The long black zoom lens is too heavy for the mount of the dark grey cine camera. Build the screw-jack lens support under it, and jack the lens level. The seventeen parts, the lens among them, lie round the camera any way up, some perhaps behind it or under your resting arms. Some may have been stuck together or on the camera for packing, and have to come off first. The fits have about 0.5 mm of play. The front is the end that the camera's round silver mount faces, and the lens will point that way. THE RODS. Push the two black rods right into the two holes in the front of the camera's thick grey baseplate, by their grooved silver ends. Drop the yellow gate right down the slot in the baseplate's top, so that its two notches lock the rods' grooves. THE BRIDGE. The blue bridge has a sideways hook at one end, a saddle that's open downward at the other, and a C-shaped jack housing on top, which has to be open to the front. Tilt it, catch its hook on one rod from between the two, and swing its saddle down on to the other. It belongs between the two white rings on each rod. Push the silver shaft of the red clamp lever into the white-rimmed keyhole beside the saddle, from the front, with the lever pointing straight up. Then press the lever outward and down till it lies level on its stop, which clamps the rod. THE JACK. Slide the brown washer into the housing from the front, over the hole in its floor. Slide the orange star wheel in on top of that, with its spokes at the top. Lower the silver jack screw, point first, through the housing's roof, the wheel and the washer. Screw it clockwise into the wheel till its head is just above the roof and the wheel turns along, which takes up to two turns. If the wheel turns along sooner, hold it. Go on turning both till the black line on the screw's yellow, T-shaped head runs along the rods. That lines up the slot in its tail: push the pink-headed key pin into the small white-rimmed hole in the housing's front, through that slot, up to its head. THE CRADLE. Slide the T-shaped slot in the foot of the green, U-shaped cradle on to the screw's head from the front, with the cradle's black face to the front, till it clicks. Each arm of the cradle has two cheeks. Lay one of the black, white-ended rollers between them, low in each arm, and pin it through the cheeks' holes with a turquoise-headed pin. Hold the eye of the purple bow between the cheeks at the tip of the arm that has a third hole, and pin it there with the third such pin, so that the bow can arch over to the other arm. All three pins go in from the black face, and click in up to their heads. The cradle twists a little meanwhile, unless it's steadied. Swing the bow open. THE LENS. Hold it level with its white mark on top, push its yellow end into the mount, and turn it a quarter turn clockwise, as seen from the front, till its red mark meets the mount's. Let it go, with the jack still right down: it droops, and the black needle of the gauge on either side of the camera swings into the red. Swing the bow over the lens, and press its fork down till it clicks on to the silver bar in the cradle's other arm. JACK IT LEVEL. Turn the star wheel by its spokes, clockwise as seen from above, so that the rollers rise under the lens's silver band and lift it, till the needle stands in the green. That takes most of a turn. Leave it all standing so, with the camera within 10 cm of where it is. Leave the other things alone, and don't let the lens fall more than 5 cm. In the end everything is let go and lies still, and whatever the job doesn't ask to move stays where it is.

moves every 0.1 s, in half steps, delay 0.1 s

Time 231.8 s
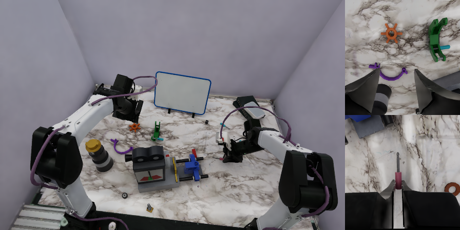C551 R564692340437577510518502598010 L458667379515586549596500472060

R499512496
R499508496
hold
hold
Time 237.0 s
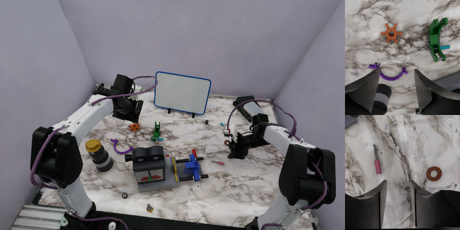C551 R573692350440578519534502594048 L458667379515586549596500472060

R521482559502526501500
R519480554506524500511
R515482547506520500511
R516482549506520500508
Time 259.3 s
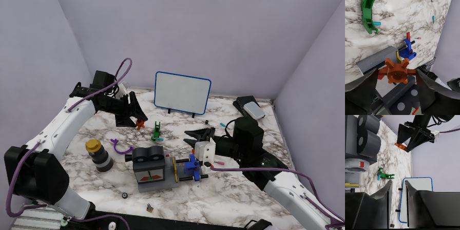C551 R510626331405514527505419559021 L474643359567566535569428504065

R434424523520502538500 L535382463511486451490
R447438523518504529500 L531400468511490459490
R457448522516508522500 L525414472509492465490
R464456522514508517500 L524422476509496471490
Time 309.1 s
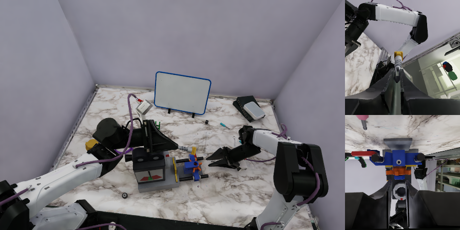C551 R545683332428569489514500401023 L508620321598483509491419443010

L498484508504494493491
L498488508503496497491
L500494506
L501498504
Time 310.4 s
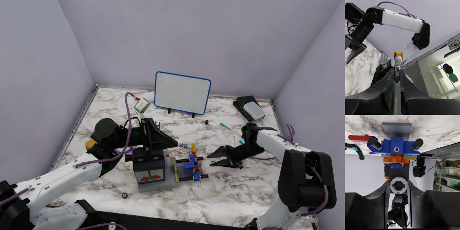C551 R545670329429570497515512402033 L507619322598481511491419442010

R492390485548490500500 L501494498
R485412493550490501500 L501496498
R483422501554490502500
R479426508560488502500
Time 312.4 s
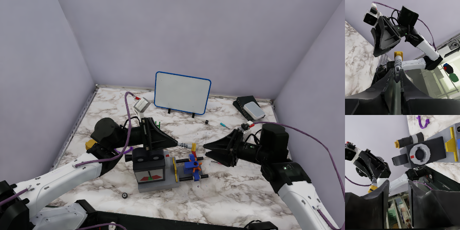C551 R532634322418529550524596484033 L507618322598481511491420441010

R477446486583488509500
R478446485582488511500
R479446481582490511500
R479444479584490514500
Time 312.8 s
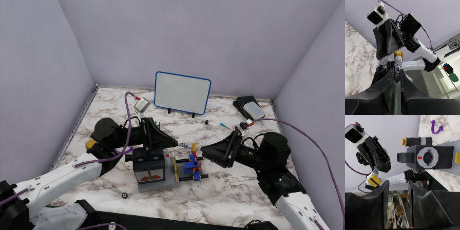C551 R529631320414512550520597512033 L507618322598481511491420441010

R481442475584490514500
R479440473585492516500
R480438471584492518500
R488448477569496515500
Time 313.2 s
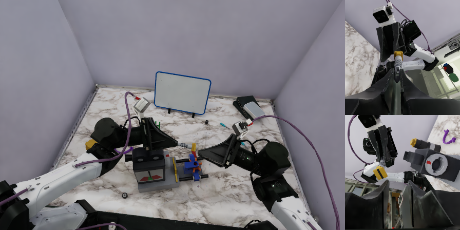C551 R525627316411494545513591539033 L507618322598481510491420441010

R496456486551500512500
R502464492537504508500
R502474492527504506500
R502482494522504505500
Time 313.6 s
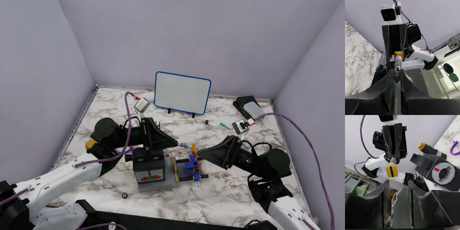C551 R524624315410485541510585552033 L507618322598481510490420441010

R502486494520504504500
R501486496518504503500
R503486497516504503500
R503484499513504504500
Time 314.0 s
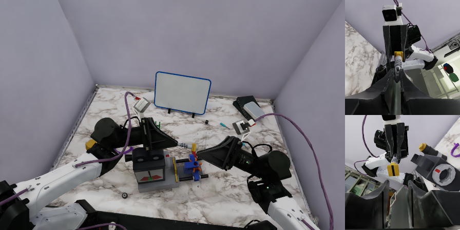C551 R524623314410483540509583556033 L507618322598481510490420441010

R504488501510504503500
R503494503
hold
hold
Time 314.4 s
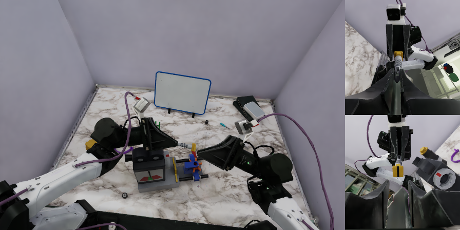C551 R524621314411479540509580560033 L507618322598481510490420441010

hold
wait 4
R486498506
R472494510497502501500
R469492513
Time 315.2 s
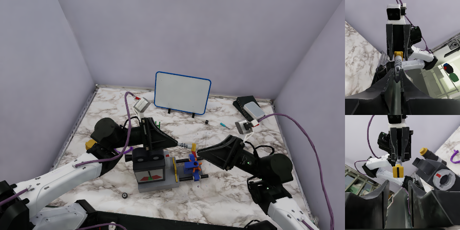C551 R523622314411479541508580560033 L507618322598481510490420441010

R469488518
R477480520499506502500
R479474519
R483474514
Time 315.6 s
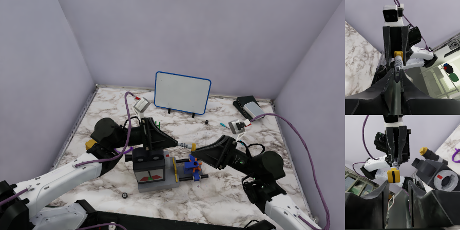C551 R519623316411480542509581557033 L507618322598481510490420441010

R483476514
R483476514
R479476512
R481476513
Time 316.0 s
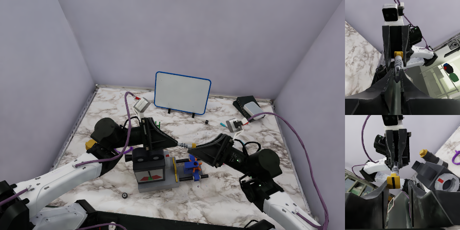C551 R517622317412480543509582557033 L507618322598481510490420441010

R486478510
R492478506
R494480505
R495480503
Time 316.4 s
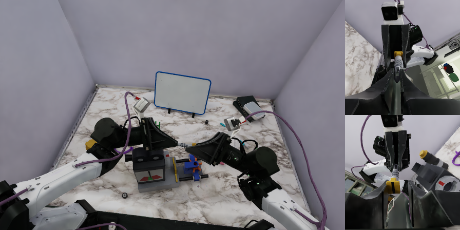C551 R516622318412480543509582557033 L507618322598481510490420441010

R495480503
R495480503
R495482503
R497490501
hold
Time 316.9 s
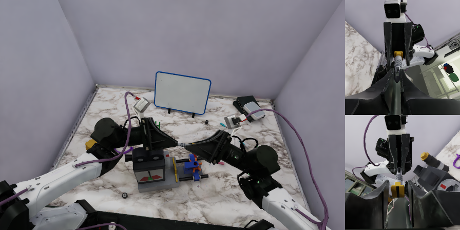C551 R515619318412479543509580559033 L507618322598481510490420441010

hold
hold
hold
R500500500500498500475
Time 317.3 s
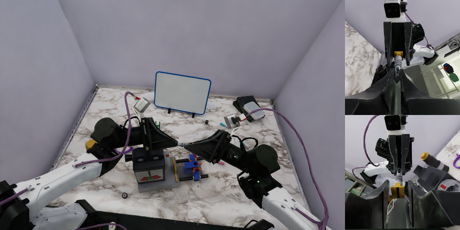C551 R515619318412479543509581558033 L507618322598481510490420441010

R501500498500498500475
R501500498500498500482
R501500498500500500490
R501500498500500500490
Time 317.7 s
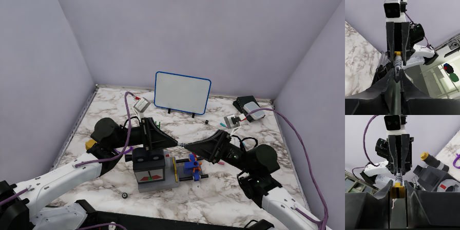C551 R515619319412479543509581558019 L507618322598481510490420441010

R501500498500500500490
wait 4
L500500500500500500516
L500500500500500500516
L500500500500500500515
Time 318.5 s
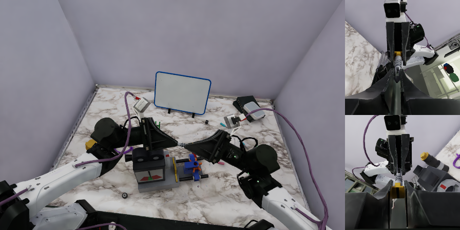C551 R515619319412480543509581558019 L507618322598480510490420441023

hold
R501496498
R501496498
R501496498
R501496498 L478506497
L459510496
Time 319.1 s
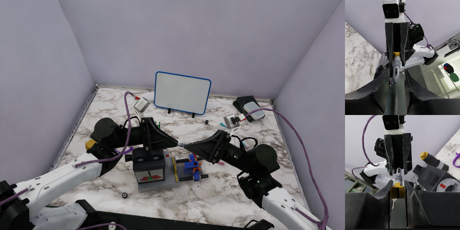C551 R515620319412480543510581558019 L507618322598480510490420440025

L458512495
L458520495
L464526493495502503500
L464526495495502503500
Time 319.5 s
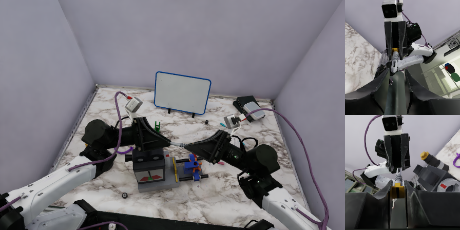C551 R515619318412480543509581558019 L501617321597479511490421439025

L466524494
L472520495
L478522495495502503500
L480522498495502503500
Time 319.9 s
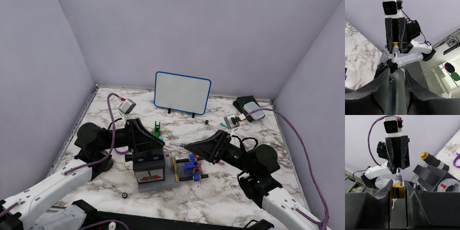C551 R515619318412480543509581558019 L496618320597479510490422439025

L480524498492500504500
L479524500492500504500
L485522500493500502500
L491520501493500502500
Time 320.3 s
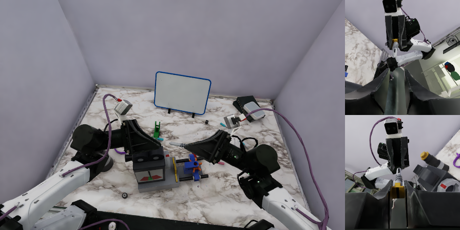C551 R515619318412480543509581558019 L493618320597479510490422438025

L497522503493500502500
L498520506492500504500
L498522506492500504500
L498522508492498504500
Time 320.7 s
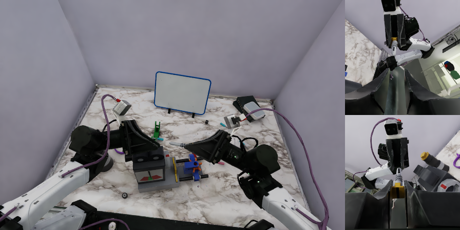C551 R515619318412479543509581558019 L493619319597479509489422438025

L498520508492498504500
L500516506493498502500
L501510504
L501508503
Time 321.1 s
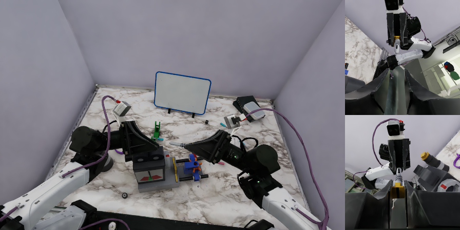C551 R515619318412479543509581558019 L492621320597480510490421440025

L501504503
hold
hold
R501510503499498491490 L483488522499490504509
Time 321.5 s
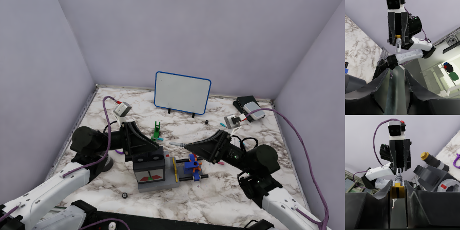C551 R515619318412479543509581558019 L492621320598480510490420441025

R504520508498498480490 L463474543500482508509
R505528510496496472490 L446458559500474513507
R505524506496496474490 L458450541507482511500
R506528506495494469490 L456448528509482511510
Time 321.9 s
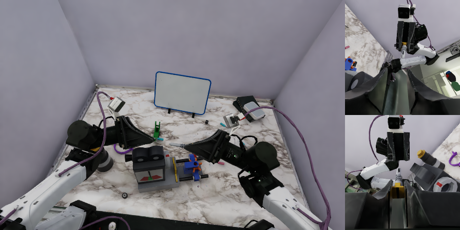C551 R515621319411486542516579559019 L486618329596485524501418443033

R507538504492492464490 L450456526504480514510
R507538504491492462490 L439456533502476515508
R509546505491492455490 L435452534503470518511
R511560505487492448490 L437460528500468519510
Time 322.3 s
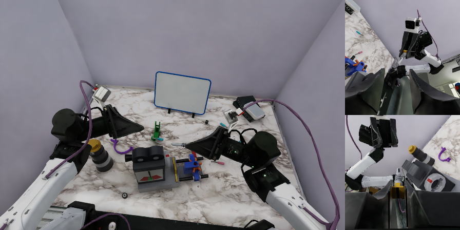C551 R516623321409499542527575560019 L477613335592491537513417445045

R515568507486492443490 L448476545498466520507
R517572505484492443490 L457486562496466520500
R516564497485492453490 L474494557497474516500
R518562495485494455490 L483514568497474516500
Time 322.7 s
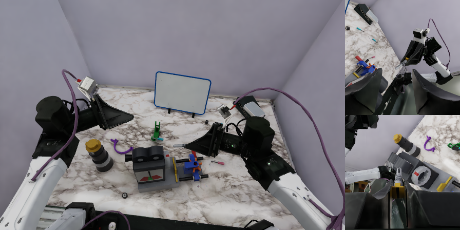C551 R517629324411522539543568559019 L470610343586499551528417451052

R518556495486494458490 L491526575498472518500
R516546497487494460490 L496520574504474520500
R518544497489494461490 L503522578507474523500
R517544493489494461490 L508528574509478526500
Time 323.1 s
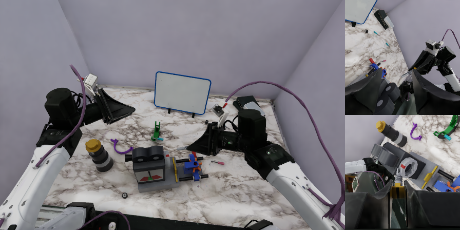C551 R520636326416539538554561558019 L469617354579509561540417462052

R515544492489494461490 L512532575509478526500
R512534489491494470490 L509518557510484522500
R514532490491496470490 L509520557511484524500
R514532490489496467490 L509520557513484527500
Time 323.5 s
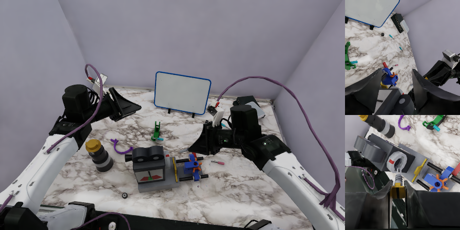C551 R521641327423552536562553558019 L470627363571521568552420470052

R513532493490494463490 L515526566514484529500
R511526493490496472490 L513518552513488525500
R516532490491496470490 L510524549513486527500
R518534489489496467490 L510524549512486529500
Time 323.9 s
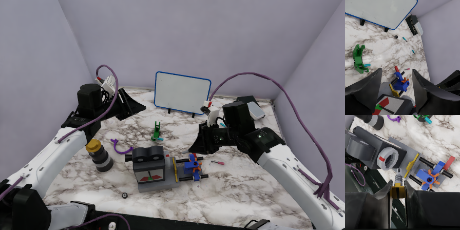C551 R522644328430563534569544558019 L472636370563531571563427475052

R517530493490494463490 L515526553513488531500
R516534495490494459490 L518538556511488537500
R521538494488496457490 L514546555510488541500
R522536490490496459490 L512536548511490537500
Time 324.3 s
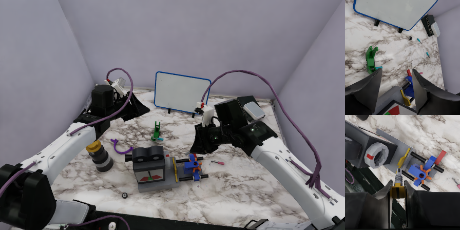C551 R523648330441574532574532559019 L475647376554542573575437480052

R524538491488496457490 L511536545511492539500
R528538492489496455490 L509540545512492543500
R524532491489498461490 L509526538511494537500
R526536491488498457490 L510534535512494542500
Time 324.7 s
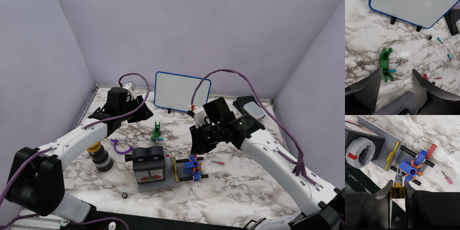C551 R525654332456585530578519560019 L477659380542553574587453484052

R530536491489498455490 L508536534512494543500
R526528491489498463490 L509520532512496535500
R524530489489498467490 L510522528512498535500
R526528485490500472490 L504516526511498533500
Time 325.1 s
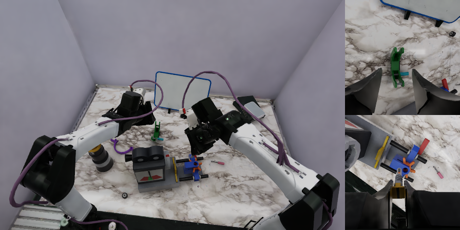C551 R526659333470591528579508561019 L478670382530561573594469486052

R522524484491500476490 L509510526513500533500
R517518485491498481490 L511500524511500526500
R516514484492500485490 L510496520512502523500
R514514483491500489490 L508490521510500520500
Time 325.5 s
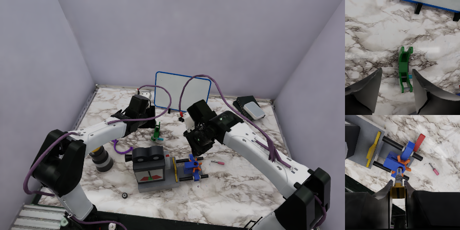C551 R528662333477593528579501561019 L478676382521565573598483487052

R512514483490500491490 L508490521511500518500
R512516483490500491490 L510490520512502516500
R510520482490500491490 L512490516510502516500
R510522482490500493490 L512488516510502514500
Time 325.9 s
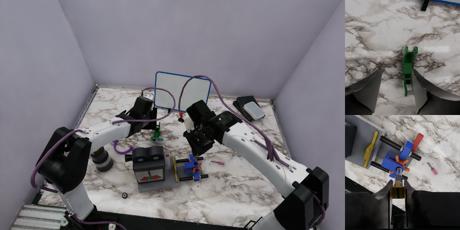C551 R528662334479594528579500561019 L478679383515566574599492487052

R510524480490500493490 L512490516510502514500
R510524480490500493490 L514486517509502511500
R510522480490500493490 L513480519510502507500
R510520482490500493490 L513474519510502503500
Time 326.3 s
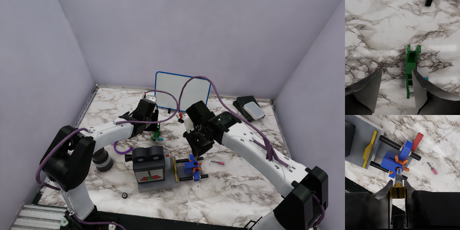C551 R528663333479594528579500561019 L478681383511567573599498487052

R508518482492500493490 L513470519510502501500
R508518482491500495490 L513470519510502501500
R507516483491500495490 L515470517510504501500
R506510487493500496490 L514472515509504499500
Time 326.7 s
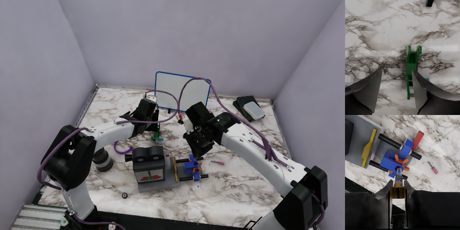C551 R529664332480595526579499562019 L478680384511566575599499487052

R505504491494500498490 L510484509506502500500
R505502491 L503492505
R505500491 L503494503
R502500494 L503496503
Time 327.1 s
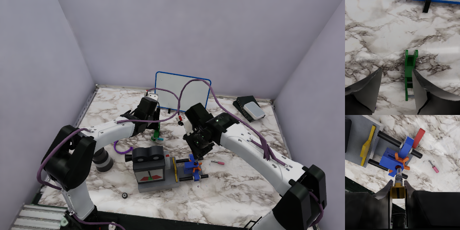C551 R529665332481595525579499562019 L479678384511564576599500486052

R501500496 L503496503
L503496503
L501496503
hold
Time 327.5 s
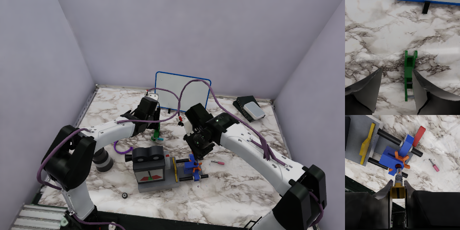C551 R529665331482595524579499562019 L479678385511564576599499486052

hold
hold
R498502499502500501507
R499506497503500503500
R497510497
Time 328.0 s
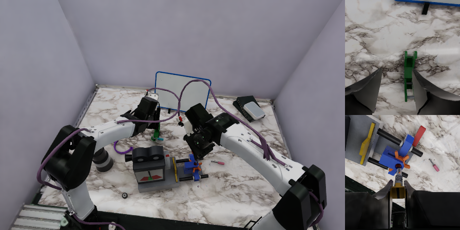C551 R530666331483596523579500562019 L479678385511563576599499486052

R494510500506500506500
R491508503506500506500
R492514504505500506500
R493520502
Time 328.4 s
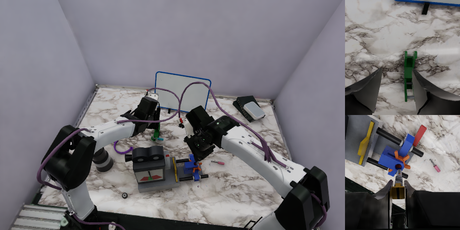C551 R530667331481595525579499562019 L479678385511563576599499486052

R494520498
R500500500500500500500
R500500500500500500500
hold
